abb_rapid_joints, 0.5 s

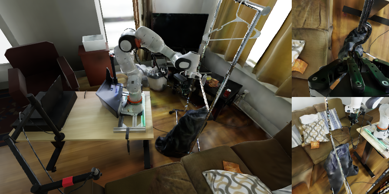R joints -5 -20 0 -144 -14 120 -17, 403 -83 581, -9 -20 -98, -32 93 -16, 6. Camera 67 -930 1342, 2 74 -67, 100 -3 0
MoveAbsJ [-5.4,-19.6,-0.2,-143.5,-13.7,120.3,-17.4], vmax, fine, tool0;
g_MoveTo 5.9;

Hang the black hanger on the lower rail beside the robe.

MoveAbsJ [-3.1,-18.0,12.8,-141.6,-21.5,116.3,-0.2], vmax, fine, tool0;
g_MoveTo 0.0;
